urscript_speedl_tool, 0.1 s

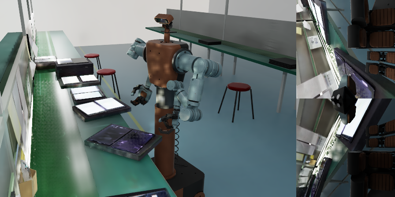R -125 781 2134, -70 0 -71, -5 -100 5, 41, tips -73 -72 109, -79 -123 116, -57 -135 114, -14 -82 61, 5 -92 52. L 74 781 1652, -99 0 11, 0 100 7, 41, tips -73 77 106, -77 126 112, -55 141 112, -12 83 61, 8 92 53. Base. Camera 858, 0 34 94, 100 0 0

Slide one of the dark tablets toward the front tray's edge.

speedl(in_tool([0.005, -0.003, 0.004, 0.01, 0.04, 0.00]), a=5) # right
rq_move(178) # right
set_thumb([0.000, 0.000, 0.000]) # right
set_index([0.000, 0.000, 0.000]) # right
set_middle([0.000, 0.000, 0.000]) # right
set_ring([0.000, 0.000, 0.000]) # right
set_little([0.000, 0.000, 0.000]) # right
speedl(in_tool([-0.007, -0.003, 0.010, 0.00, 0.00, 0.00]), a=5) # left
rq_move(179) # left
set_thumb([0.000, 0.000, 0.000]) # left
set_index([0.000, 0.000, 0.000]) # left
set_middle([0.000, 0.000, 0.000]) # left
set_ring([0.000, 0.000, 0.000]) # left
set_little([0.000, 0.000, 0.000]) # left
set_base([0.000, 0.000, 0.00])
